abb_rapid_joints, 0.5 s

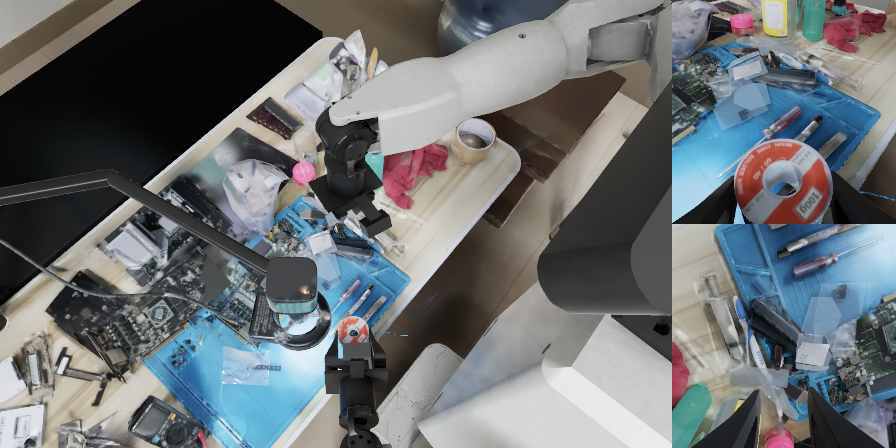R joints -56 -51 80 114 20 9 84, 429 -123 160, -11 5 -99, 33 95 1, 29. L joints -30 36 -32 -120 9 7 4, 292 17 63, 63 -68 -37, -73 -68 2, 55. Camera 186 186 941, 28 -32 -90, -75 -66 0
T_ROB_R: MoveAbsJ [-56.4,-51.1,79.6,114.2,20.1,9.0,84.2], vmax, fine, tool0;
T_ROB_R: g_MoveTo 29.2;
T_ROB_L: MoveAbsJ [-29.7,35.7,-31.6,-119.9,9.4,7.4,4.2], vmax, fine, tool0;
T_ROB_L: g_MoveTo 54.9;

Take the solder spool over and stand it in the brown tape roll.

T_ROB_R: MoveAbsJ [-55.8,-53.9,85.8,124.6,29.9,17.3,78.9], vmax, fine, tool0;
T_ROB_R: g_MoveTo 29.9;
T_ROB_L: MoveAbsJ [-18.0,35.7,-38.2,-116.9,8.0,9.7,18.2], vmax, fine, tool0;
T_ROB_L: g_MoveTo 14.9;
